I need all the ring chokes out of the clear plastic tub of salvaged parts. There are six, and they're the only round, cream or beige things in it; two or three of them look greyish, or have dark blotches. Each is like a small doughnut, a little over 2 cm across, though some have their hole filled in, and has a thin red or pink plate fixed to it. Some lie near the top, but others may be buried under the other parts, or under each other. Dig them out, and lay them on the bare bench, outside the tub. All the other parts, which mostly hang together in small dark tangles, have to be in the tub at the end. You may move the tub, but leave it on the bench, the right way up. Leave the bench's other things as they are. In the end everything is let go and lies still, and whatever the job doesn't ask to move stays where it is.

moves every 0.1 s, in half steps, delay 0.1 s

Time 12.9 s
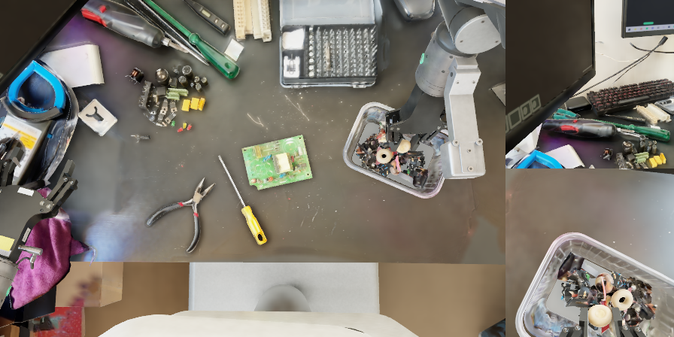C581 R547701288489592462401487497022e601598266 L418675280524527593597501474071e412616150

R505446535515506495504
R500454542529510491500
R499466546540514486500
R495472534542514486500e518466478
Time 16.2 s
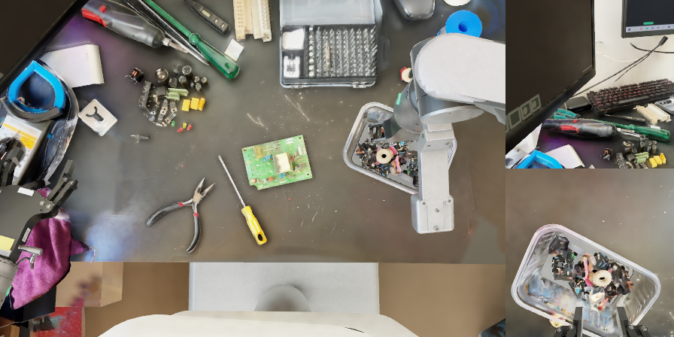C581 R540693286500600501400500493033e607592260 L418675280524527593597501474071e412616150

R497500488
hold
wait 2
R502512496504474502500
R503520494508450505500
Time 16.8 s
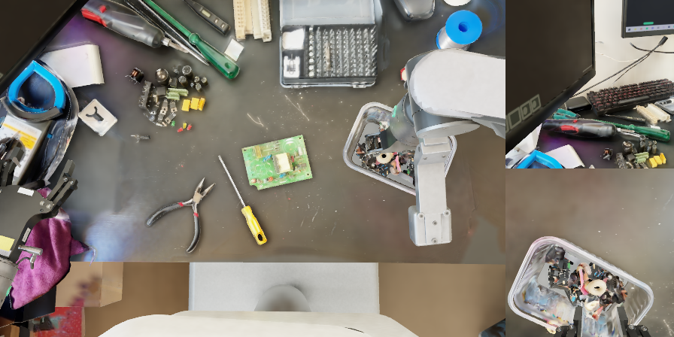C581 R540693286500600503401500484033e608593260 L418675280524527593597501474071e412616150

R503526486508444505500
R503528486508444503500
R503528486504454502500
R501526490502466502500
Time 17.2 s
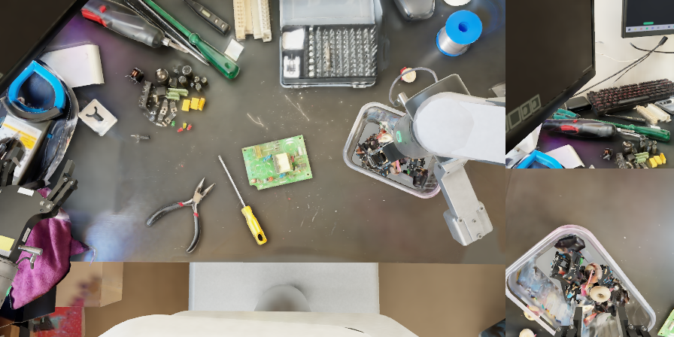C581 R540699284495600508416500446033e610596258 L418675280524527593597501474071e412616150

R501530494502484502500
R500534496e500528502
R500530498e498526504
R498522498
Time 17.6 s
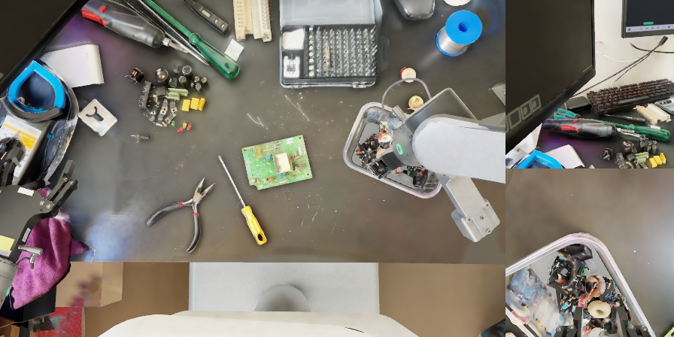C581 R540704284493599509420500441033e610599257 L418675280524527593597501474071e412616150

R498514500
R498510500
R500508500498500498494
R500504498498500498494
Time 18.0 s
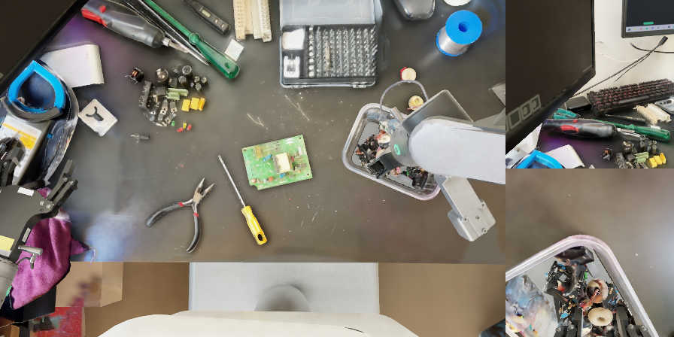C581 R540706284493599509419500441032e610600258 L418675280524527593597501474071e412616150

R502504500500500500487
R504504500500500500487
R506504499500500498487
R506504499498500498487
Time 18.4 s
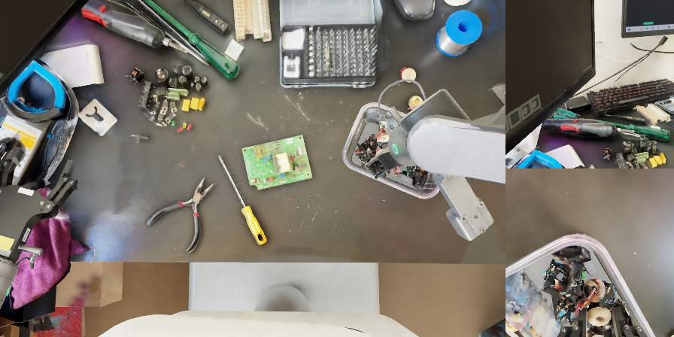C581 R539706284493599509420500440024e609600258 L418675280524527593597501474071e412616150

R504504496498500498487
R504504496498500498488
R500502498500500500494
R500502498500500500494
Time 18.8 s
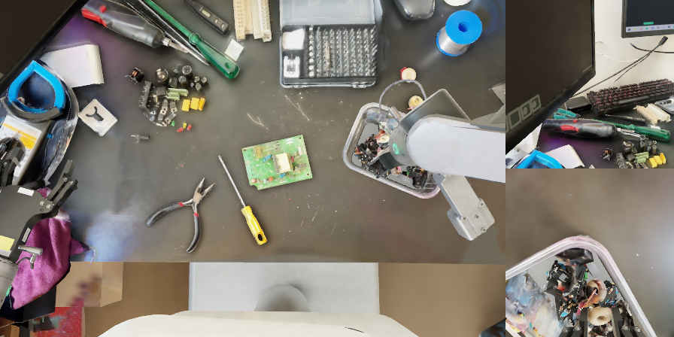C581 R540706284494599509420500440022e609600258 L418675280524527593597501474071e412616150

R500502496500500500494
R500502498498500500504
hold
hold
hold
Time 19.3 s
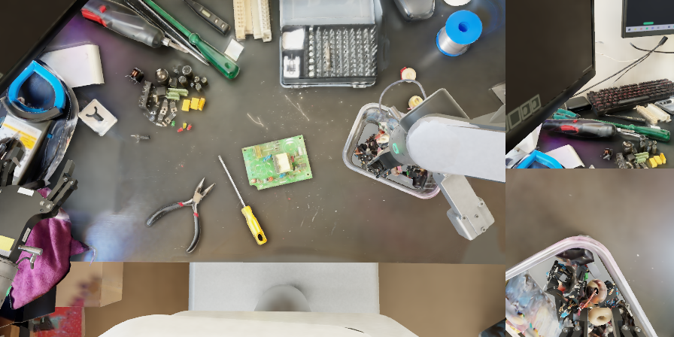C581 R540706284494599509420500441022e609600258 L418675280524527593597501474071e412616150

hold
R500492496
R500482496
R502472500
R501468508
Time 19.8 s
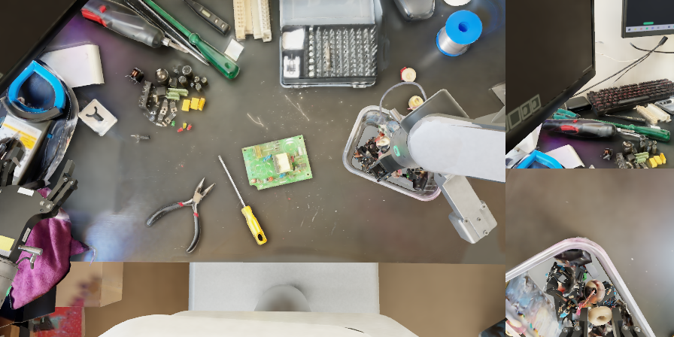C581 R540704282494600506420499440022e610599258 L418675280524527593597501474071e412616150

R499460508
R499454508
R493452513502522500500
R488454519498542498500
